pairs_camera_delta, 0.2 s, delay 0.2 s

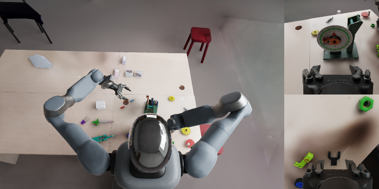R 83 353 1210, -46 62 64, 39 78 -48, 54. L -99 6 1257, 70 43 57, -19 88 -44, 76. Camera 1247, 1 -52 -85

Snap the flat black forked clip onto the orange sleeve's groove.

R: position x=-3 y=+7 z=+11 rotation rx=+0.1 ry=+0.0 rz=+0.0 grip=-1 | L: position x=+0 y=+0 z=+0 grip=-1
